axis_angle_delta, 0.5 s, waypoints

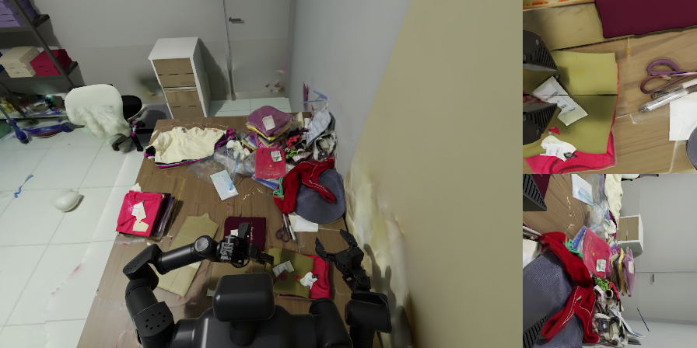R 375 -335 222, 93 27 -24, 27 -96 -2, 108. L 311 -78 99, 2 -53 -85, -26 -83 50, 39. Camera -86 -61 1187, 64 -1 -77, -5 -100 -3

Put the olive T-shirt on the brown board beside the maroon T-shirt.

left position: 0.1 1.6 -5.2; rotation: 0.92 -0.35 0.17 7.7; gripper: 4.0
